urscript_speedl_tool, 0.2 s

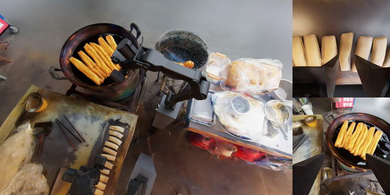R -155 542 372, -71 63 31, 41 0 91, 86. L -281 844 -173, 2 100 0, 28 0 96, 30. Camera 875, 0 94 34, 100 0 0

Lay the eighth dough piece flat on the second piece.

speedl(in_tool([0.000, 0.000, 0.000, 0.00, 0.00, 0.00]), a=5) # right
rq_move(0) # right
speedl(in_tool([-0.001, -0.002, 0.024, 0.00, 0.00, 0.00]), a=5) # left
rq_move(162) # left
